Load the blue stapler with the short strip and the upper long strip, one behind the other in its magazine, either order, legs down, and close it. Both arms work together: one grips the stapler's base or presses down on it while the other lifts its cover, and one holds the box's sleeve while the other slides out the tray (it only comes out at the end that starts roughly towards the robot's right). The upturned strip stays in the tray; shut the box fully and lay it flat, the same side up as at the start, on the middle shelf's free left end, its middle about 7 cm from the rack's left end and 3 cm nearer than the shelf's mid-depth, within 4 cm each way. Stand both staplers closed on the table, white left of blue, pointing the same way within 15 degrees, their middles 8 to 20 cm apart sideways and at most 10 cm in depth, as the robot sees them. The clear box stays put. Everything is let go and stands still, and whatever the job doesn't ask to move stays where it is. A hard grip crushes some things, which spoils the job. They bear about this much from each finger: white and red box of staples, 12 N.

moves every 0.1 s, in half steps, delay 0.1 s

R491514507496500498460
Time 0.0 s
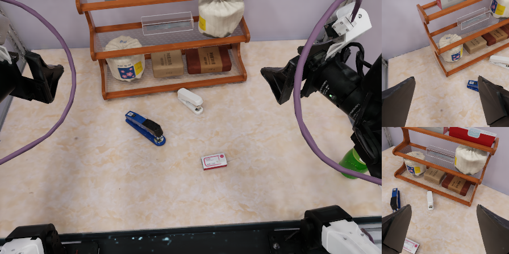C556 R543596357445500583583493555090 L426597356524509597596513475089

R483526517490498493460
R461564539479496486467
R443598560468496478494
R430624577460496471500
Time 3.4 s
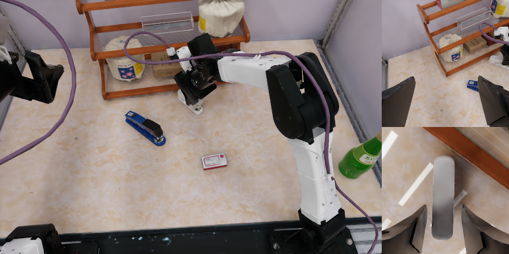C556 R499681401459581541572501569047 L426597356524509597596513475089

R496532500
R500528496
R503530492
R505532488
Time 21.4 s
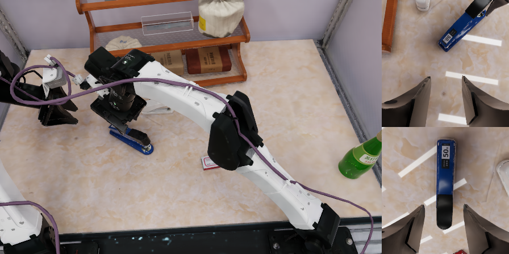C556 R455669365465592520550500587054 L420660369582553520526497404044

R477600518505506508500 L502490498504496498500
R470588522507504513500 L504490498
R466554522509504515500 L504490496
R473544518507504511500 L504492496
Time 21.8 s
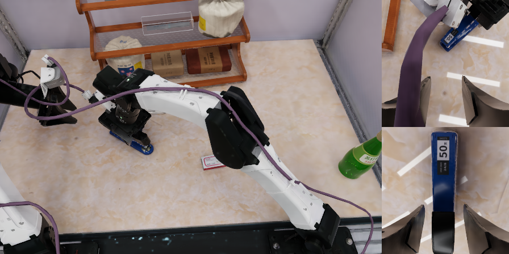C556 R454682365465591521551500586054 L421659370582553521527497404044

R479528514505502508500 L502492496
R483522513504502506500 L502492498
R489524507 L500494500
R494526504
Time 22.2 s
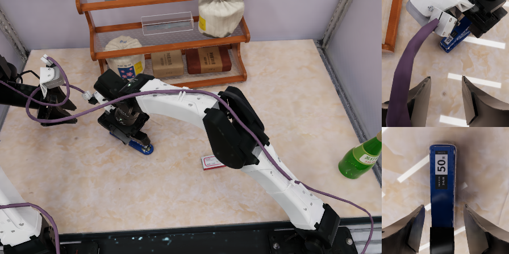C556 R452683366462590523552500586054 L421658369582552523528499404044

R496526502
R498526502
R498526502
R498528502
R498526500
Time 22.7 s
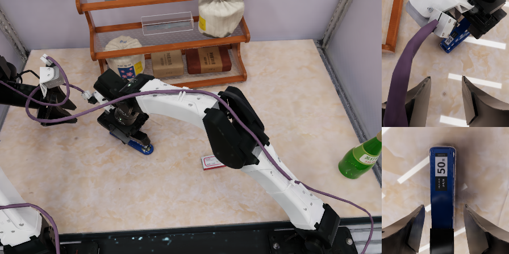C556 R452683367461589523552500586054 L421658369582552523528498404044

R500526498
R500524498
R502522498
R502518498
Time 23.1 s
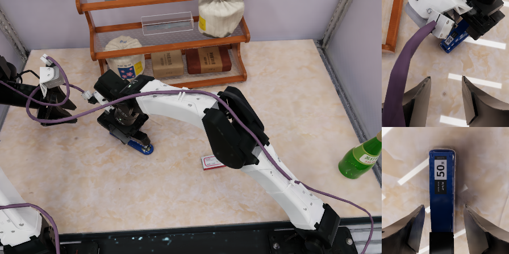C556 R452685367461589523552500585054 L421658369582552523528498404044

R502510498
hold
R500494500
R500494500
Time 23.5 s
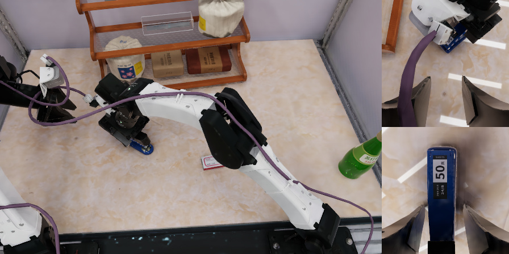C556 R452687367462590523552500585054 L421658369582552523528498404044

R500494500
R500494500
R500494500
R500494500
R500494500
R500494500
R500494500
R500494500
R500494500
R500496500
R500496500500500500460
R500496500500500500460
R500496500500500500460
R500496502502500500465
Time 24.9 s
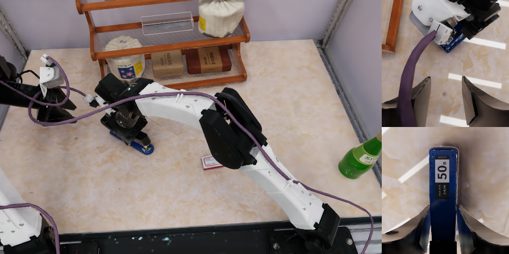C556 R452687366462590522552501585036 L421658369582552523528498404044

R500496502502500500465
R500496502502500500465
R502496504
R500496504
R500496502
R500496502
R500496502
R502496504
R500496502
R500496502
R500496502
R500496502
R500496502
R500496502
hold
R500496502
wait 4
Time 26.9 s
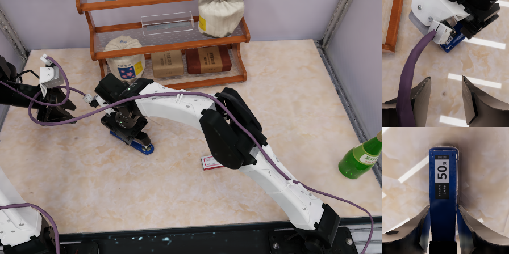C556 R452687367463590523553500585036 L421658369582552523528498404044

hold
hold
R496498498
R496498496
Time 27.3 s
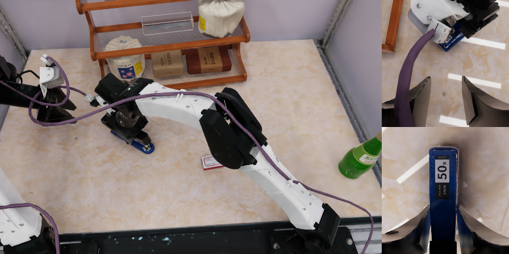C556 R452687367463590524553499585036 L421658369582552523528498404044

R496498496
R496498496
R496498496
R498482498
R498466498
R518454503498490502490
R536444507498484502490
R577446520500466504490
R612456530500452506490
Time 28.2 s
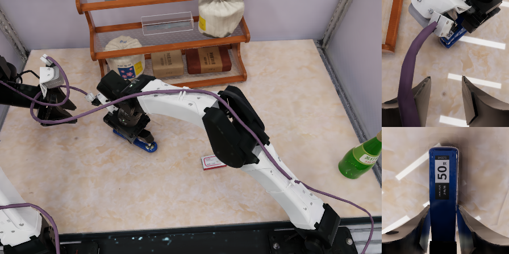C556 R457683368464591521549499587036 L421658369582552523528498404044

R642474539500436506490 L516500505500502502500
R645484547501426508490 L531500508500506502500
R631494544503422510490 L577500520500516504500
R620498531503420512490 L616500531501526508500
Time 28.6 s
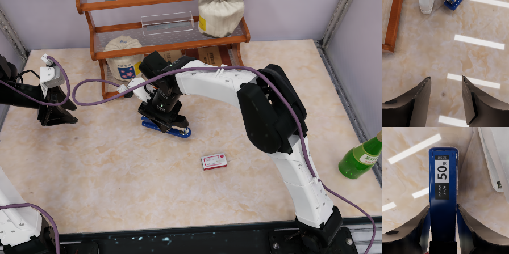C556 R485679376462592510528501596036 L423658369583552521527497404044

R591506517501428512490 L634498538501530510500
R564510499497436510490 L625498543503528510500
R527524486495452510490 L581496544505516510500
R502538476493466510490 L553496540507508509500
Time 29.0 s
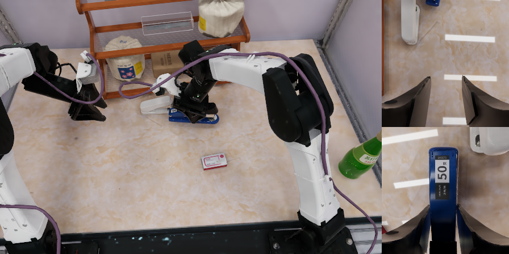C556 R500680382458591502502499600036 L445659372584554505509495401044

R490538473491478507490 L524494530507502509500
R484534479491486507490 L510492525510500507500
R481524487493490508490 L504492524510500507500
R481524487493492508490 L507492521510502505500
